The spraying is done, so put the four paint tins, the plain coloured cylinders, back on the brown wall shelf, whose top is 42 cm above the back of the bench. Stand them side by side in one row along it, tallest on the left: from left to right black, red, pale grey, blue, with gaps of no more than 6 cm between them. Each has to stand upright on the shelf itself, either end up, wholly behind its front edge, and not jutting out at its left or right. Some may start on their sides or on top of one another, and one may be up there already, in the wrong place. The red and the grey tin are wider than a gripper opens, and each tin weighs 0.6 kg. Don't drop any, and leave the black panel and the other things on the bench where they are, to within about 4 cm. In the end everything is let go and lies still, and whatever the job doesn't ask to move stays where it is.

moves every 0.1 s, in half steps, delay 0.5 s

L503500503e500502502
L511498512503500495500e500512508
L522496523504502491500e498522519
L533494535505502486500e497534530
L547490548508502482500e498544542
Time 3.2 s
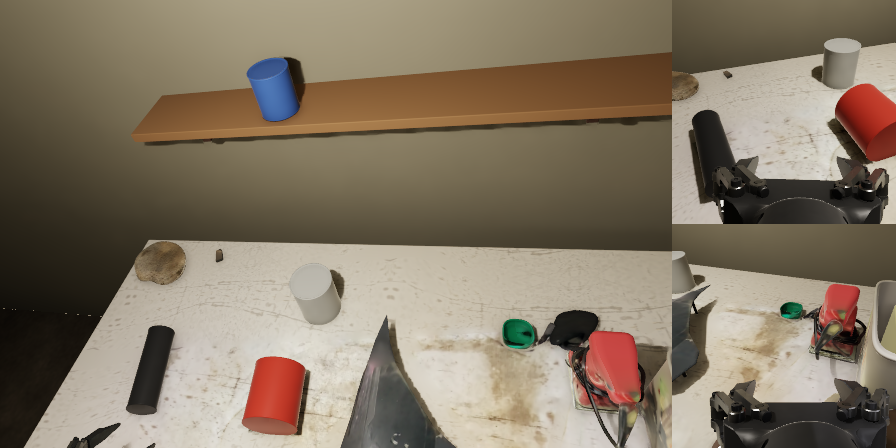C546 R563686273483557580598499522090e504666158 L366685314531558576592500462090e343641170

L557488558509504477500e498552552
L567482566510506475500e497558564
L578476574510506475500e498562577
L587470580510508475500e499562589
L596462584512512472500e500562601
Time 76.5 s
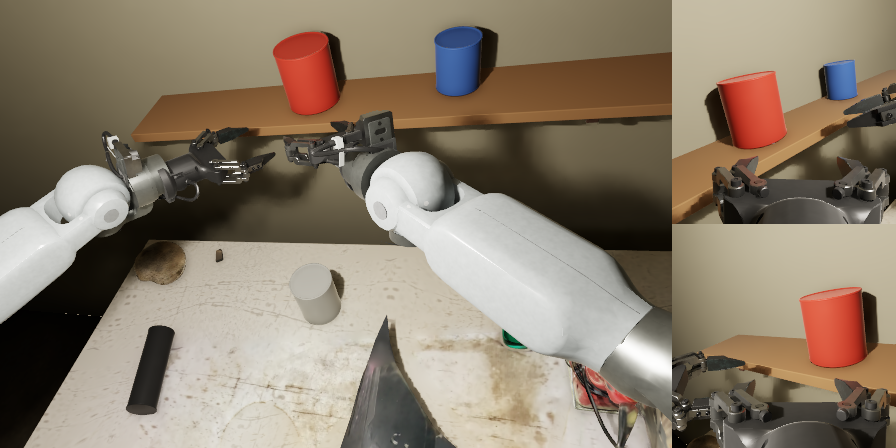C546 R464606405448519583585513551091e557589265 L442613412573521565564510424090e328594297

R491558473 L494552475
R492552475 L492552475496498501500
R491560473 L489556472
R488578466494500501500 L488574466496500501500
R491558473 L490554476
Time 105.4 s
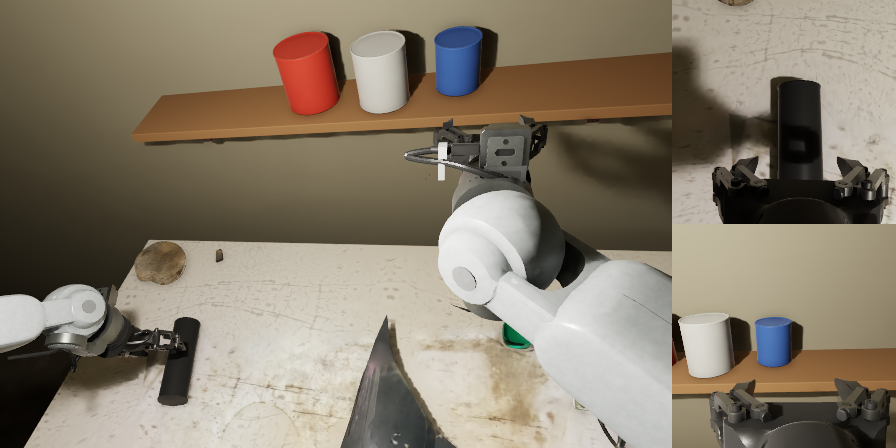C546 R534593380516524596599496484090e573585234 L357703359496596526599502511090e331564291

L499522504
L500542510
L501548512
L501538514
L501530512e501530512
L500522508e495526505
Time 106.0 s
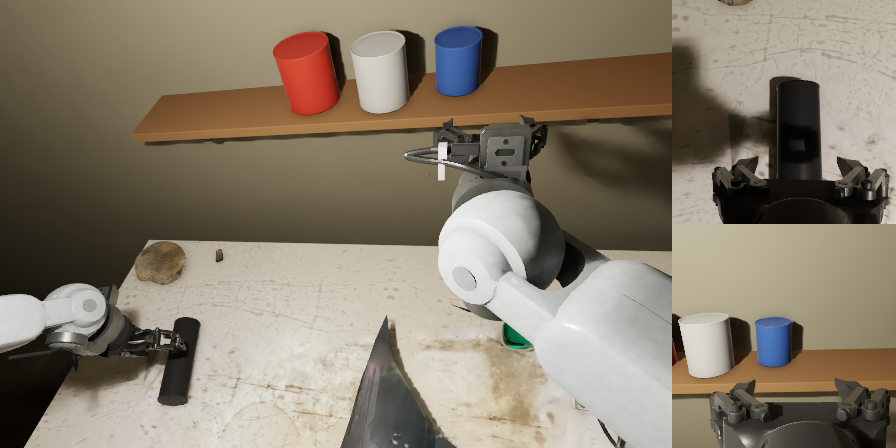C546 R534593380516524596599496484090e573585234 L357704359496597526599502511090e331565292

L499520506
L499516506
L501514506
L501510506
L501510506
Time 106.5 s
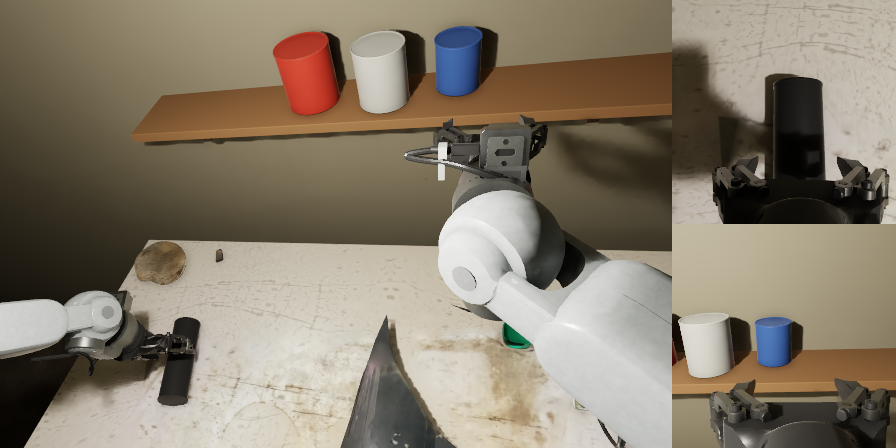C546 R534593380516524596599496484090e573585234 L358714361495597526599502511090e333571297

L501510506e494516501
L503510505e494518499
L500506502
hold
hold
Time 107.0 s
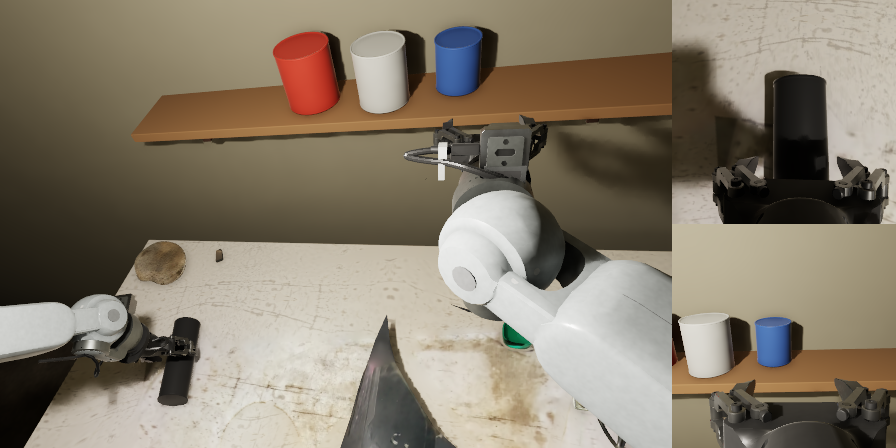C546 R534593380516524596599496484090e573585234 L357718362495597525599502511090e334574298

hold
hold
hold
L500500500500498500460
L500500500500498500460
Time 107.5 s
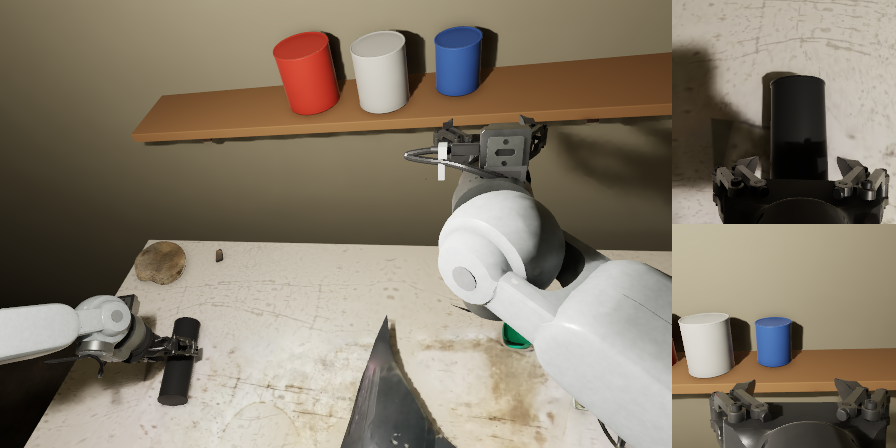C546 R534593380516524596599496484090e573585234 L358719363495597526599502511090e333576298

L500502500500500500460
L500502500500500500460
L500502500500500500460
L500502500500500500460
L500472500
L500444500
L510408514506500499490
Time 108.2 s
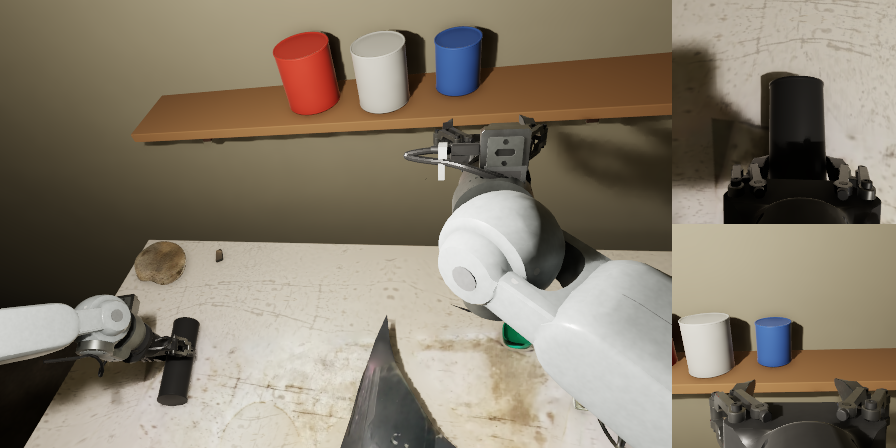C546 R534593380516524596599496484090e573585234 L358719363495597526599502512063e333576298

L522388523512502499490
L541390535524502496490
L558400546532504496490e472478461
L567410548536506495490e476490471
L575410554538508495490
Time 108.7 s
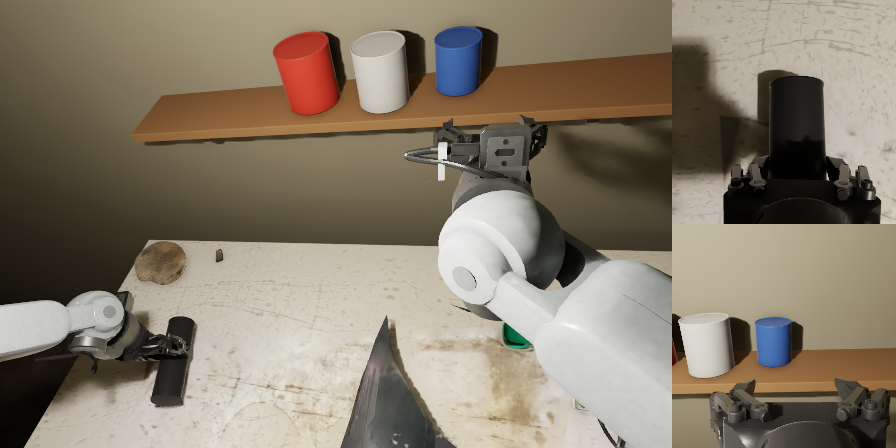C546 R534593380516524596599496484090e573585234 L357710362495597526599502512063e330572294

L573410554540506494490
L571412555540506494490
L570412551538508497490
L568412551540506496490
L570410553540506494490e506504509
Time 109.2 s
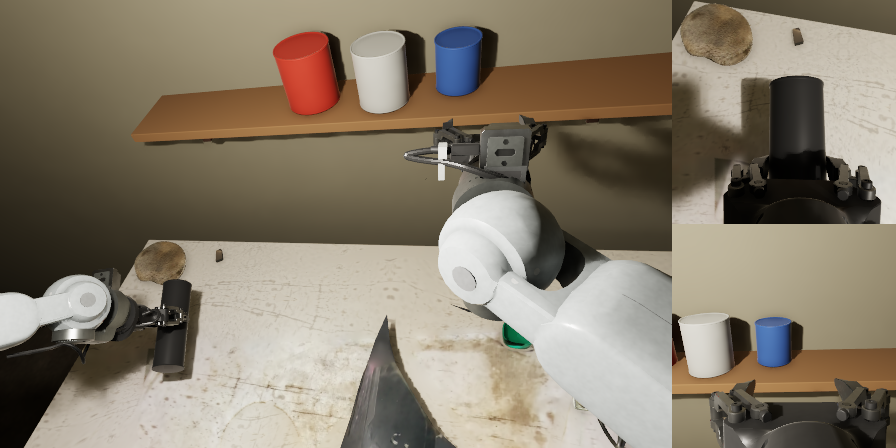C546 R534593380516524596599496484090e573585234 L369688374497587550600498509063e325566287

L568416549538506497490e510508514
L568416549540506496490
L569414549540508494490
L568414549540508494490
L564414552540506496490
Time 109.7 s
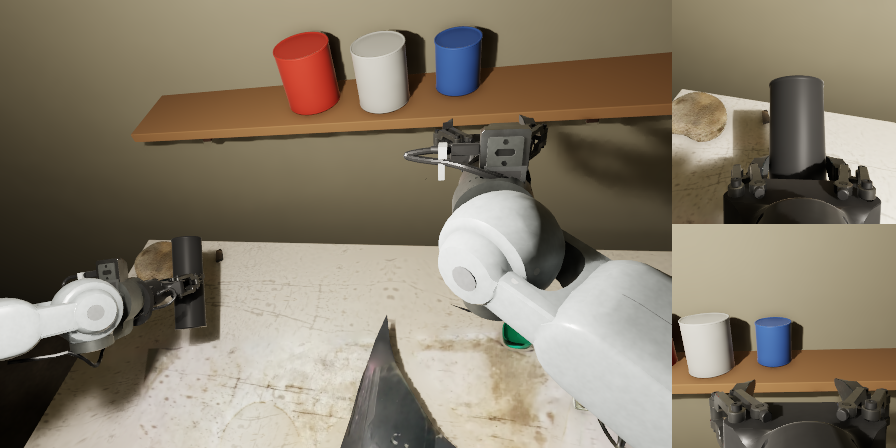C546 R534593380516524596599496484090e573585234 L384668388503564576600493502063e327564288

L565412554540504496490
L567408554540504496490
L567406554540506496490e535522535
L565404554540506494490e531532534
L555398550539504493490
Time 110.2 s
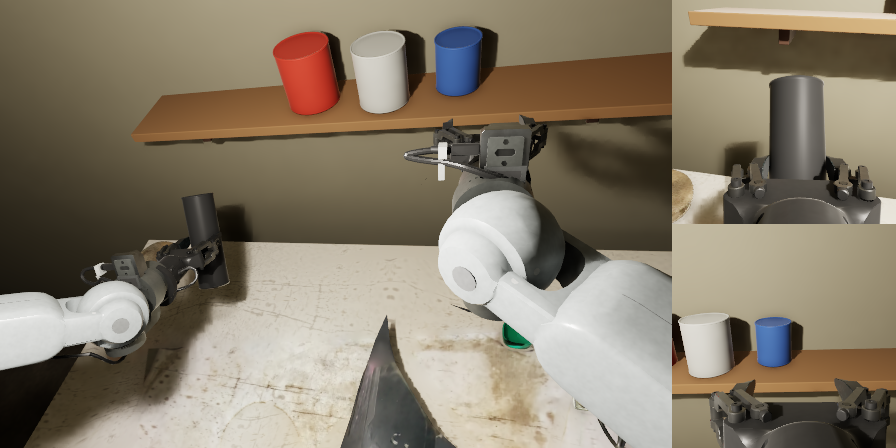C546 R534593380516524596599496484090e573585234 L399649401508535593599491494063e333565294

L552388545538504495490
L539376534536504495490e505522511
L526370524534504496490e484528502
L508378517527502493490
L504382509523502494490
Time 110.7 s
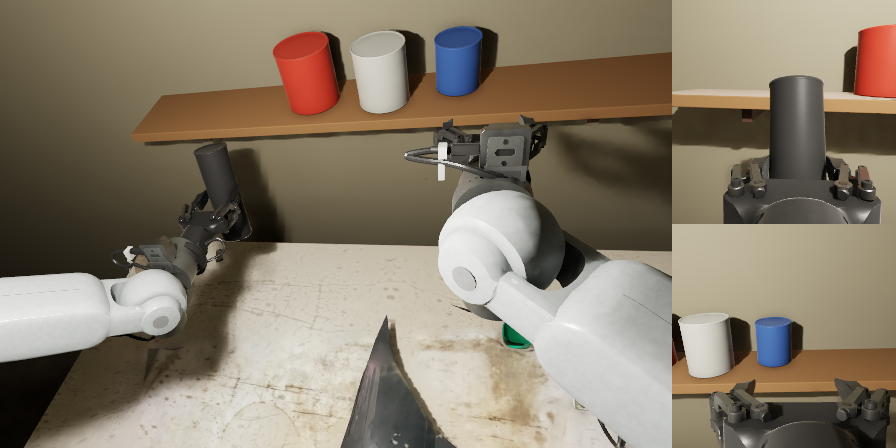C546 R534593380516524596599496484090e573585234 L415629414513502599599491487063e342569302

L502418501516500496490e484506492
L502454501508500498490e485514496
L500486500
L502486500
L502480500
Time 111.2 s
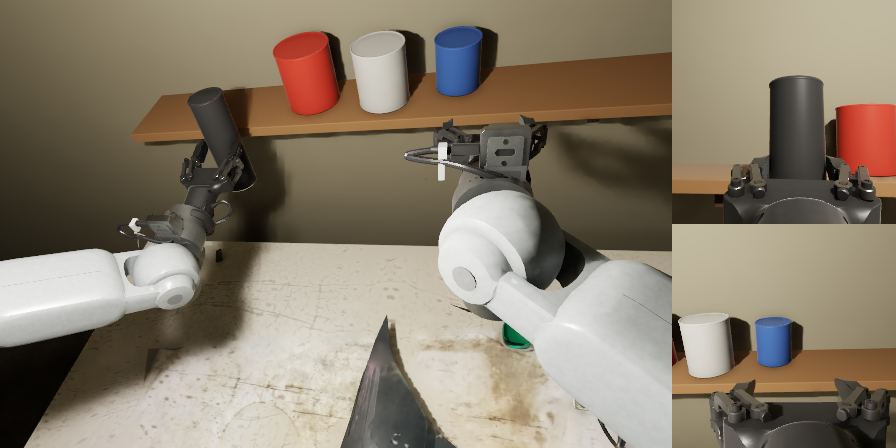C546 R534593380516524596599496484090e573585234 L421603420516478596598493482063e343572304

L504480499
L502484500
L500490500
L500494500
L500496500
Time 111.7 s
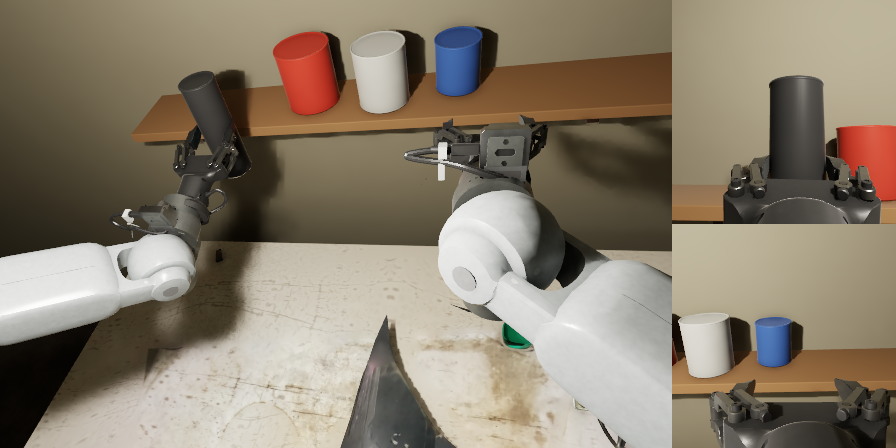C546 R534593380516524596599496484090e573585234 L421599420516476596598494482063e342573303

hold
hold
hold
L501464504
L500430508
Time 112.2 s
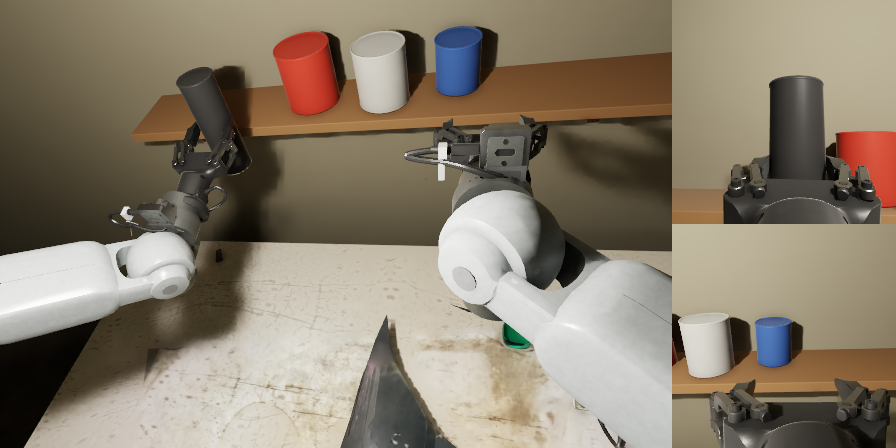C546 R534593380516524596599496484090e573585234 L421597420516475595598493482063e341572303

L506426532e498498499
L509450553e513514513
L505474563
L508490568
L513500571
L510514576
L502510549
